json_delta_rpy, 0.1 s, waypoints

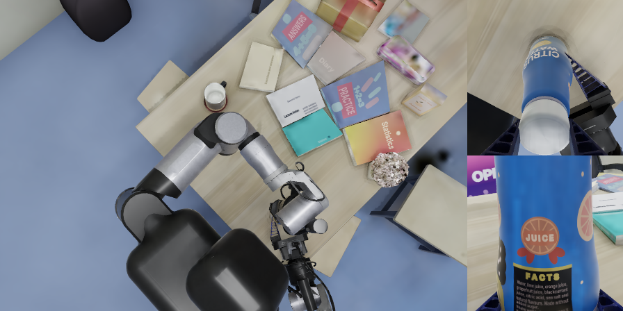R 265 -55 80, 45 89 -10, 89 -45 0, 63. L 266 -52 209, 0 0 -100, 57 -82 0, 39. Camera 154 71 1423, 10 10 -99, 72 -69 0

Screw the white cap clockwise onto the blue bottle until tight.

{"right": {"position": {"x": 0.3, "y": -0.3, "z": 0.0}, "rotation": {"roll": -0.4, "pitch": 0.0, "yaw": -0.4}, "grip": 0.58}, "left": {"position": {"x": -0.2, "y": -1.8, "z": 2.1}, "rotation": {"roll": 0.0, "pitch": 0.0, "yaw": -23.1}, "grip": 0.00}}
